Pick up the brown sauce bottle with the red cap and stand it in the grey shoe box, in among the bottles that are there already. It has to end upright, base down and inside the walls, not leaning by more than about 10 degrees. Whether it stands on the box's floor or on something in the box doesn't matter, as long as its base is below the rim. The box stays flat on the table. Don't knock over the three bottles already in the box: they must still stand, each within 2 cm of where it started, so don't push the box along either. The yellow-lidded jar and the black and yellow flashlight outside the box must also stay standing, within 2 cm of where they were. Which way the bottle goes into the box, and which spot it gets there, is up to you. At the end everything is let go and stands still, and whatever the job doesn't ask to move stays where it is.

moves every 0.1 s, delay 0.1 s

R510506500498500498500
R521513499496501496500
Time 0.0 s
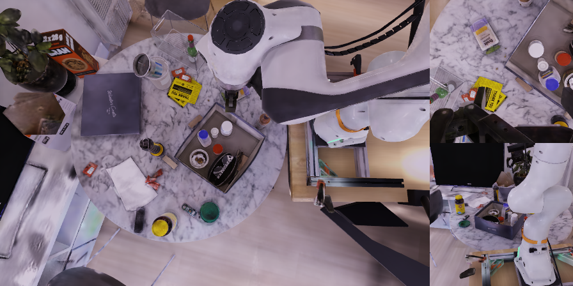C580 R513649316507598521493521403088e626559305

R533520499494501495500
R541524499494501495500
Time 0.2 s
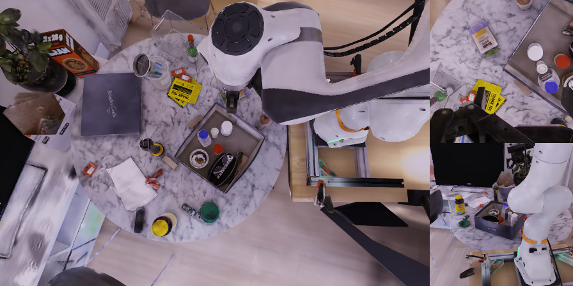C580 R515651316509598519492520402088e627559305

R545523499494500496500
R547523499494500497500
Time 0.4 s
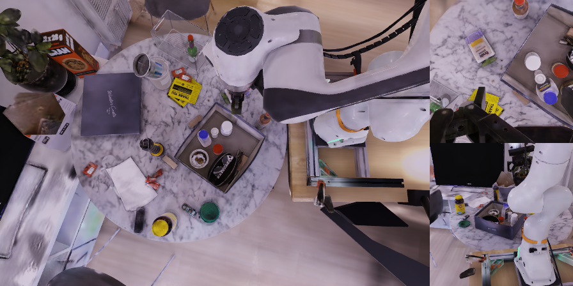C580 R520656316513598517492518402088e628559305

R546524498494499498500
R544525498493499499500
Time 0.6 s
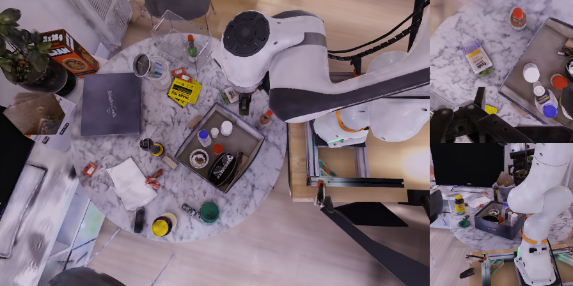C580 R526659316516598515492516402088e631559305

R542527497493500499500
R541529497493500499500
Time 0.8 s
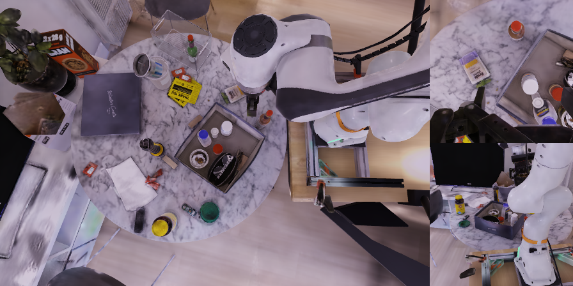C580 R533663316519598512492514401088e635559306

R539530496494500499500
R537532496494500500500
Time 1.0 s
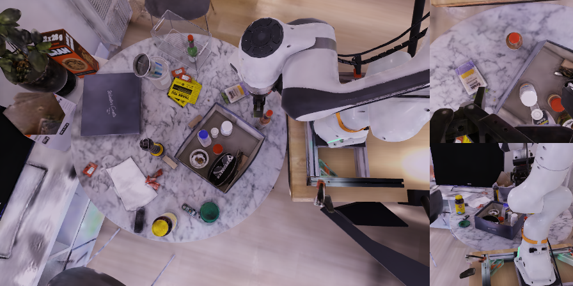C580 R539668316521597509492511401088e637560306

R536533496494500500500
R534534496493500500500
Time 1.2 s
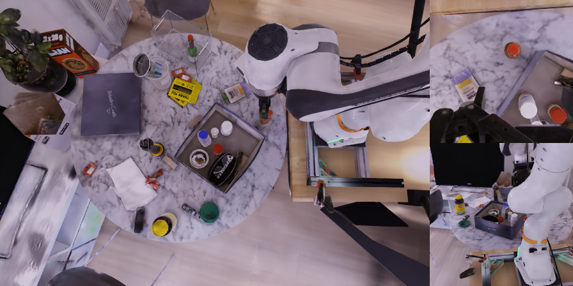C580 R544673316523597507492509401088e639560306

R530535496493499500500
R525534496494499500500
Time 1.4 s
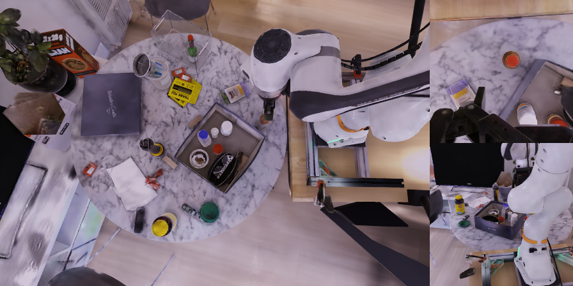C580 R549678316525597504491507401088e641560306

R520531496494500500500
R515527496495500500500
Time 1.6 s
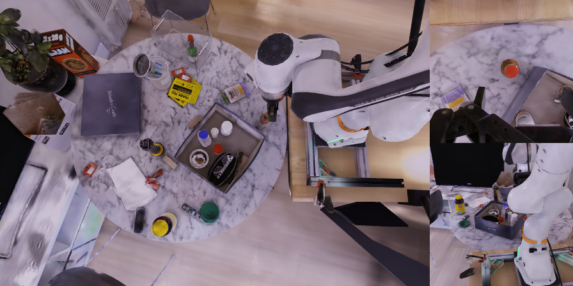C580 R553684316526597502492505400088e641560306

R509520497496500500500
R505517497497500501500
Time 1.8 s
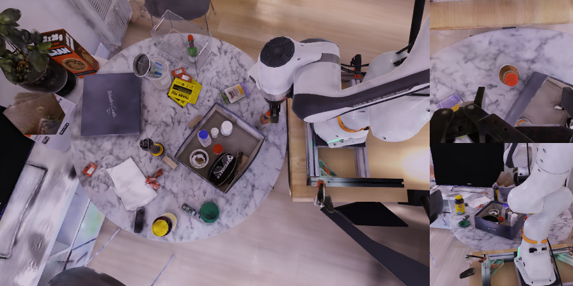C580 R556687315527596500491503400088e641560307

R501516497
R500515497
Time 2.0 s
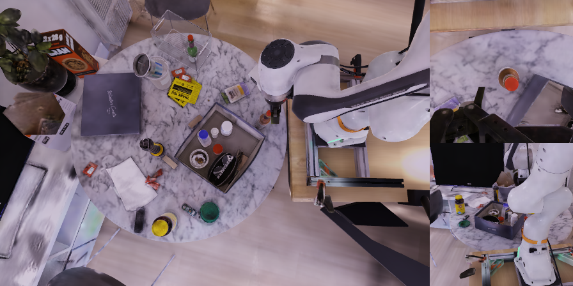C580 R557690315527596500491502400088e640560307

R500514498
R500513498
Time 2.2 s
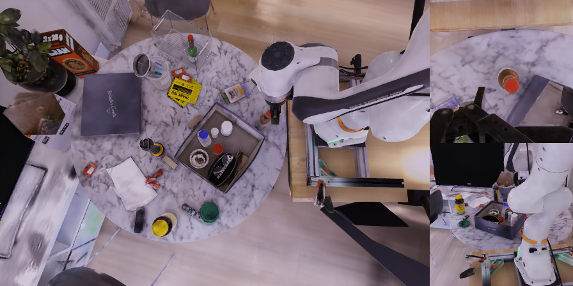C580 R558691315527596500491502400088e639560307

R499512498
R499512498
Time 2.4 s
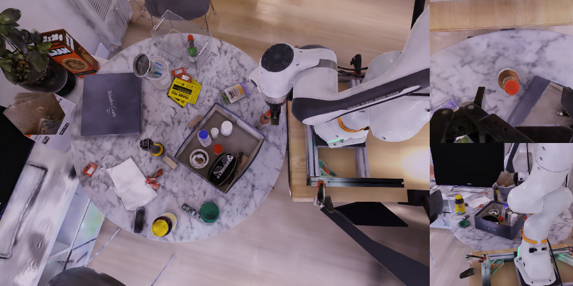C580 R558693315527596500491502400088e638560307

R499510498
R498507498
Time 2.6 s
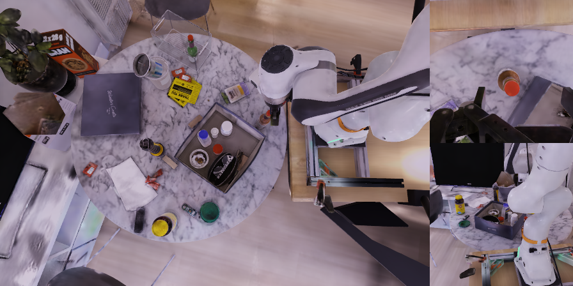C580 R558694315527596500491502400088e637560307

R498505499
R498503499
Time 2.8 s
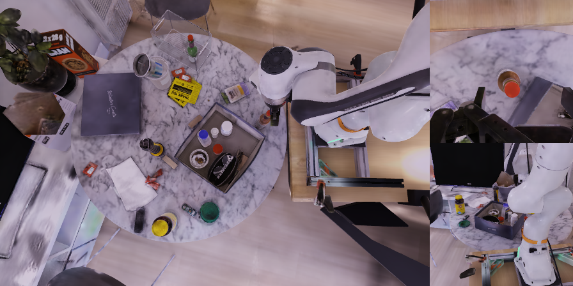C580 R558695315527596500491502400088e637560307

R498502499
R498502499
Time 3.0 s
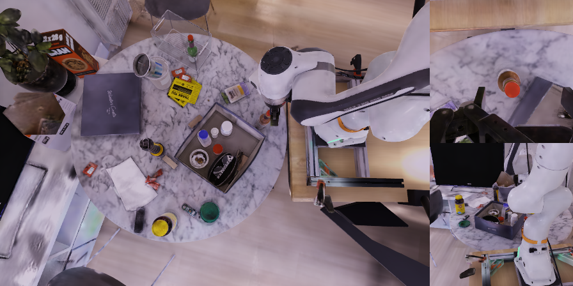C580 R558696315527596499491502400088e636560307

R498502498
R499501498
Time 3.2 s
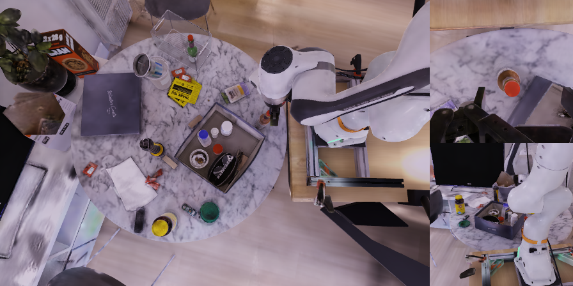C580 R558696315526596499491501400088e636560307

hold
hold
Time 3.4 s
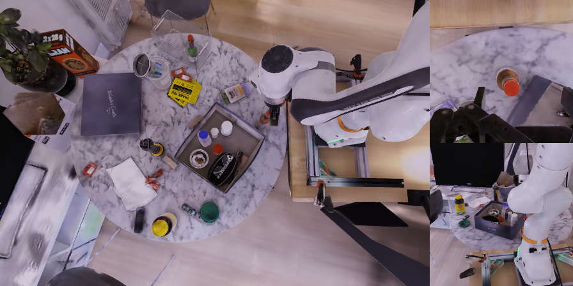C580 R558696315526597498491501400088e636560307

hold
hold
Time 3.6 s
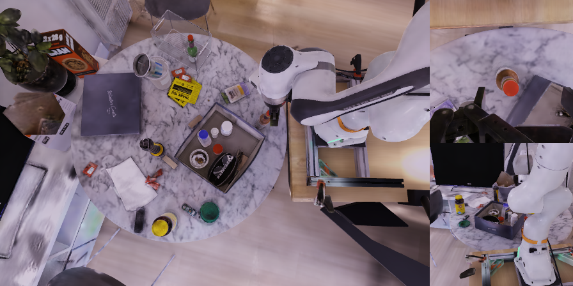C580 R558696315526597498491500400088e636560308

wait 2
R498511504500500500473
R497521507500500500473
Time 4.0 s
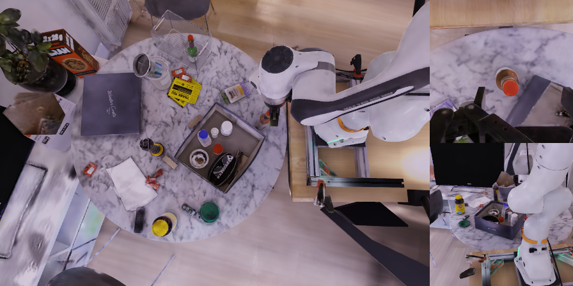C580 R558696315526597498491500400087e636560308

R498533507500500499477
R500538506500500499487
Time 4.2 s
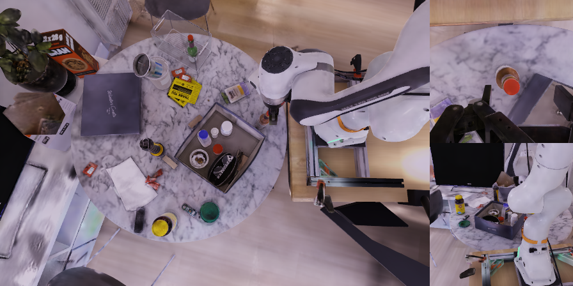C580 R557699315524597498491500400070e634559308

R500538505
R500533504
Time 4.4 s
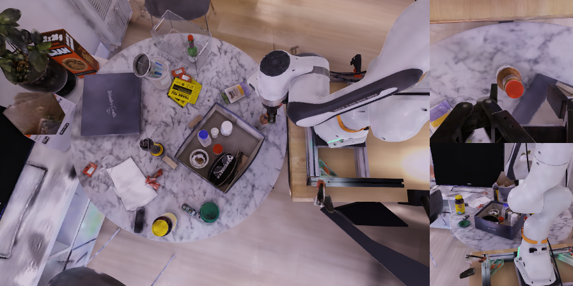C580 R557704315524597497491500400061e628559308

R500524504
R499519504
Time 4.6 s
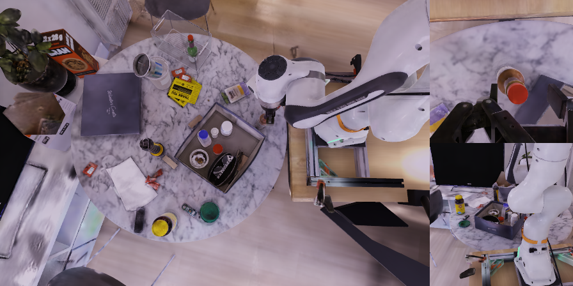C580 R557709316525597497491500400061e623559309

R499515503
R498513503
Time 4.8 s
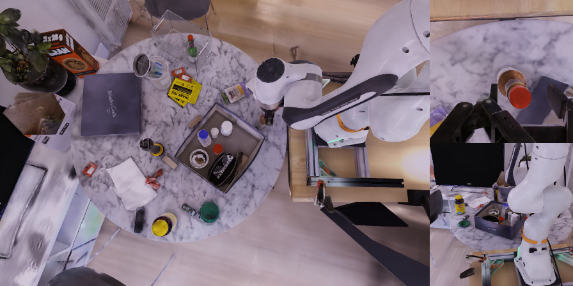C580 R557712316525597498491500400061e619559309

R499512503
R499511503
